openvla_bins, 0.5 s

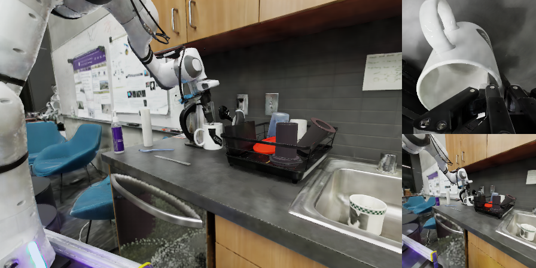R 50 -30 886, 30 93 20, -5 -19 98, 8. Camera 394, -3 -98 -19

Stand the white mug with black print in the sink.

127 129 126 128 128 128 1
